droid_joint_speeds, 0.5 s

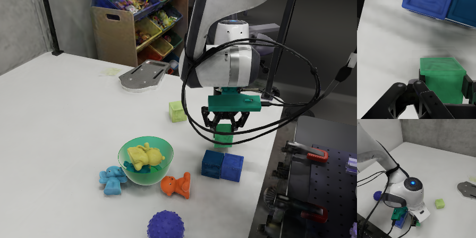R joints 17 40 -31 -136 63 158 1, 401 -189 65, -2 1 -100, 94 34 -2, 49. Camera 259 519 640, 31 -75 -59, -93 -38 0

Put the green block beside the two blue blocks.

[0.00, -0.01, 0.11, -0.10, 0.26, 0.10, 0.12, 0.90]
